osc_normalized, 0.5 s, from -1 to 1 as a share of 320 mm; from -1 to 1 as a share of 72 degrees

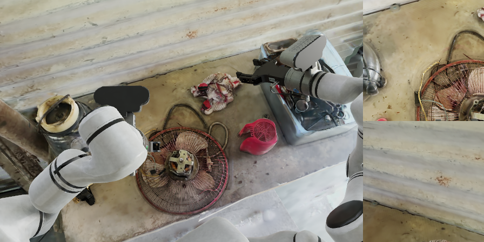R 431 -328 250, 79 21 -58, 25 -97 0, 62. L 354 21 222, 27 -12 -96, -42 -91 0, 41. Camera 106 39 864, 39 -19 -90, -44 -90 0

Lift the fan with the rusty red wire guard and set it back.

[0.000, 0.000, 0.000, 0.000, 0.000, 0.000, -1.00, -0.090, -0.138, -0.036, 0.057, 0.121, 0.005, -0.04]
